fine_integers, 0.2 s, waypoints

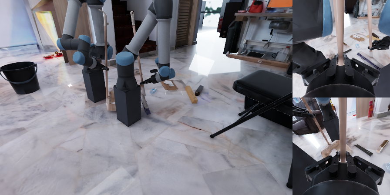R 241 -167 221, -31 84 -45, 95 23 -22, 18. L 10 22 366, 81 27 -51, 26 -96 -10, 16. Camera -615 -1039 770, 62 60 -49, 69 -72 0
24083,-16738,22138,-13974,-15553,-5973,1805,973,2239,36601,-25488,-2673,-14170,1639

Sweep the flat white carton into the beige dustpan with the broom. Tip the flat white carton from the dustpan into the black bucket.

22170,-15353,22239,-13918,-15679,-5915,30,977,2227,36625,-25488,-2672,-14169,31
